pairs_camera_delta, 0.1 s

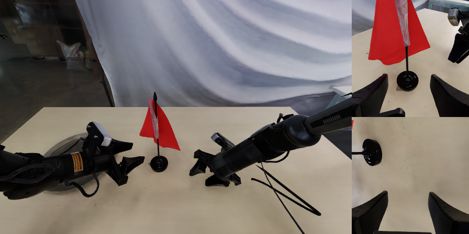R 78 184 479, -59 57 57, 78 57 24, 58. L -120 103 445, 69 -2 73, 65 47 -60, 59. Camera 484, 2 -80 -60

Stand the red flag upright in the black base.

R: rotation rx=+0.0 ry=+0.0 rz=-0.1 grip=+1 | L: position x=-3 y=+1 z=+0 rotation rx=-0.4 ry=-0.4 rz=+0.1 grip=+1
